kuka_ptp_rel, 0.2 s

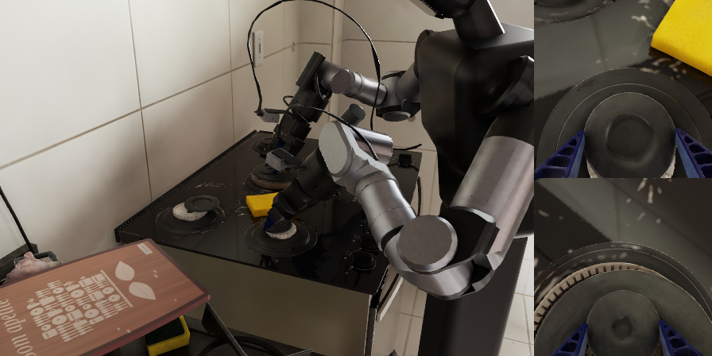R joints -15 -55 0 -127 -54 81 -77, 408 -272 30, 55 21 -81, 37 -93 1, 52. L joints -39 39 -40 -129 32 80 59, 387 11 21, 51 -43 -74, -64 -77 0, 69. Camera 372 920 521, 4 -91 -40, -100 -4 -1

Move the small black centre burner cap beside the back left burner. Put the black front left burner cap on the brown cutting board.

R: PTP_REL {A1 -1.33, A2 -0.87, A3 -1.14, A4 -0.70, A5 -1.78, A6 1.99, A7 0.92}
R: GRIP(40.3)
L: PTP_REL {A1 -1.52, A2 -0.11, A3 1.26, A4 -1.07, A5 1.74, A6 2.66, A7 -0.56}
L: GRIP(57.7)
